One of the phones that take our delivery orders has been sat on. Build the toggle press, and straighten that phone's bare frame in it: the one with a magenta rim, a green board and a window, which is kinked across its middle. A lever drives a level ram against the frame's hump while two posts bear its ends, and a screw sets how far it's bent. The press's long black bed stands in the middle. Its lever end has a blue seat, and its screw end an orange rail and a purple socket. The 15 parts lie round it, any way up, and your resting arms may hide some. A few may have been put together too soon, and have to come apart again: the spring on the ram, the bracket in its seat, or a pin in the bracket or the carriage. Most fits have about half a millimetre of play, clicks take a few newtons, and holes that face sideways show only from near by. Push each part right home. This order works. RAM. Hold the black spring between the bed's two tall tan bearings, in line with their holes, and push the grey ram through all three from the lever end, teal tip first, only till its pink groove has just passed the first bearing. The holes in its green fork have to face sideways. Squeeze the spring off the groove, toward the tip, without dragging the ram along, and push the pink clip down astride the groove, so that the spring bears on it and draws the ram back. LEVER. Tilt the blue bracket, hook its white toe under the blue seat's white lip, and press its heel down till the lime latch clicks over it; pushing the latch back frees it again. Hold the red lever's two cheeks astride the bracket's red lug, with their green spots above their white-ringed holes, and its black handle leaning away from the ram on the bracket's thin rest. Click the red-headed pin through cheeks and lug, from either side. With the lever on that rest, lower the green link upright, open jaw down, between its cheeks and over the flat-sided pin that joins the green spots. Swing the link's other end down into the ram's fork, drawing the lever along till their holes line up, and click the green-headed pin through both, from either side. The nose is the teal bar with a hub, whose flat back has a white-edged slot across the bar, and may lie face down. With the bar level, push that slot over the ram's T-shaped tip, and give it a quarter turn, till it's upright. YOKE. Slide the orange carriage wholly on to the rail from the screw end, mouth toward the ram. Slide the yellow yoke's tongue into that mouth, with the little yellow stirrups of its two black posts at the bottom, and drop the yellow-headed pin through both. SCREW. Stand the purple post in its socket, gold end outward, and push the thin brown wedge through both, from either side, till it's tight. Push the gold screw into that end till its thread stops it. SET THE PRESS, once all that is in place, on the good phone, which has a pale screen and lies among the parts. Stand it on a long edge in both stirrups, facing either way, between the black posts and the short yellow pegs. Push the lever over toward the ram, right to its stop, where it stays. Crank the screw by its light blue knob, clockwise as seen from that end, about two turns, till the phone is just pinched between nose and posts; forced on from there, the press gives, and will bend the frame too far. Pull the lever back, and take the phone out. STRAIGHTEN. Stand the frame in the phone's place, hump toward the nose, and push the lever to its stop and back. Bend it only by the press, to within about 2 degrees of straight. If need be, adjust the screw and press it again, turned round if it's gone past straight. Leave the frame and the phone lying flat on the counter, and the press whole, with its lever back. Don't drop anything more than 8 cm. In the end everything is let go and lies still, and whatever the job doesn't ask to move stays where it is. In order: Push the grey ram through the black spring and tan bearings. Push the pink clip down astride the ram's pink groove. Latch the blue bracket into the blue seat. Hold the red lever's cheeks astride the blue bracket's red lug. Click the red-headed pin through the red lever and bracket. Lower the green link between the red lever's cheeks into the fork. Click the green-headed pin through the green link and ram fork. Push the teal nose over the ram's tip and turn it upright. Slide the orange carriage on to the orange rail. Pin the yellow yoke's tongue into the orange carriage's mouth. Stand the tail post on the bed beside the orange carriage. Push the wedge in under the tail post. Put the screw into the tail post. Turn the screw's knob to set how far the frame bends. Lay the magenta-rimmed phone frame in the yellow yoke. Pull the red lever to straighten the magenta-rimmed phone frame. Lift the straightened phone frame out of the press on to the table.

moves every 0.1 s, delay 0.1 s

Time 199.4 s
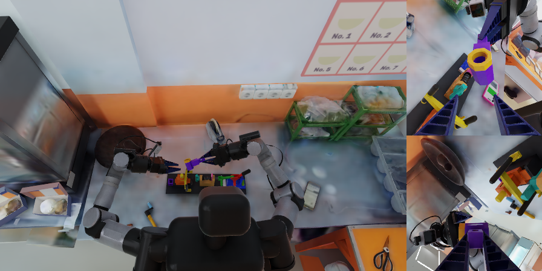C559 R493772381411546502534568435018e592758331 L469773372594533512530441425048e394749301

R493511499510497508490
R495509500507499505490
R498504501503500503490
hold
hold
